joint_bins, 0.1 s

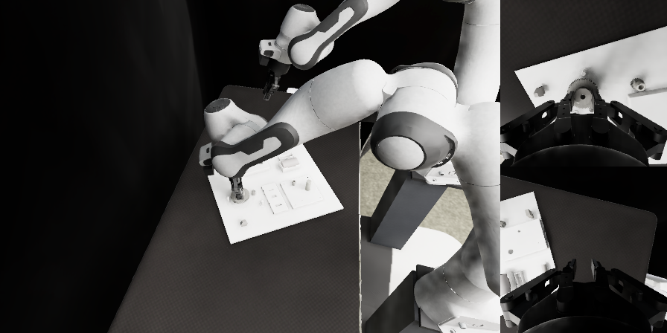R joints -19 17 11 -125 12 158 -81, 623 -323 147, 30 9 -95, 30 -95 0, 29. L joints -12 38 -3 -97 2 126 -82, 612 82 53, -16 4 -99, 33 -94 -9, 31. Camera 407 676 890, 18 -63 -75, -96 -27 0

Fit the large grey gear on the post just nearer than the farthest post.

128 128 128 128 128 128 128 88 128 128 128 128 128 128 128 0
